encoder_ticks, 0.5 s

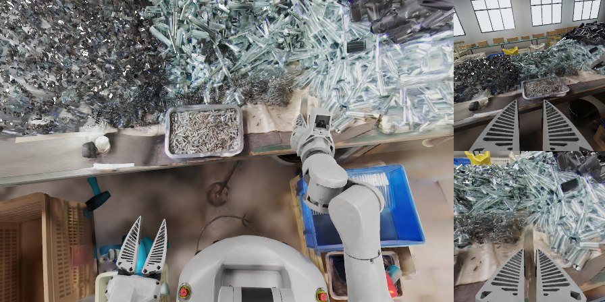R joints -31 1 -14 -99 33 -65 -45, 697 -139 68, 74 -11 -67, -10 -99 5, 21. L joints 119 2 -12 -163 -2 26 -8, 366 266 177, 92 -3 -38, -8 -99 -12, 46. Camera 360 75 796, 30 3 -95, 3 -100 -2
1698,2063,1893,923,2429,1306,1530,21,3405,2071,1906,191,2022,2339,1956,46

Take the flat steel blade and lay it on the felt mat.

1658,1860,1762,788,2421,1318,1701,20,3215,2265,1858,238,2071,2490,1859,40
